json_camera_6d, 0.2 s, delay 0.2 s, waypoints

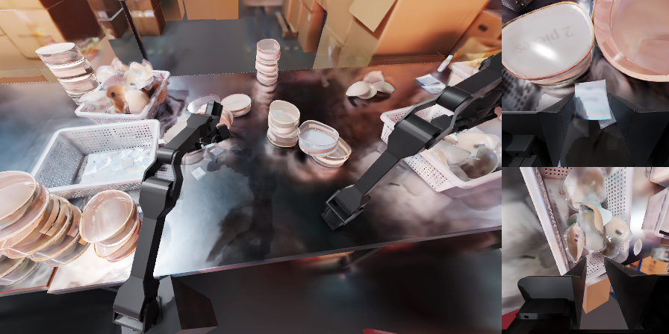R 683 -124 645, 47 42 78, 87 -39 -31, 27. L -194 -106 861, -27 10 96, 88 -37 29, 47. Camera 667, 0 -61 -79
{"right": {"position": [0.683, -0.124, 0.645], "rotation": [-0.175, -0.818, 0.548, 0.868, -0.392, -0.307], "gripper": 0.027}, "left": {"position": [-0.194, -0.106, 0.861], "rotation": [-0.381, -0.924, -0.015, 0.883, -0.369, 0.291], "gripper": 0.047}}

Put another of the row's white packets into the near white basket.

{"right": {"position": [0.683, -0.124, 0.644], "rotation": [-0.174, -0.816, 0.552, 0.865, -0.394, -0.310], "gripper": 0.026}, "left": {"position": [-0.195, -0.109, 0.853], "rotation": [-0.379, -0.925, -0.022, 0.884, -0.368, 0.289], "gripper": 0.042}}
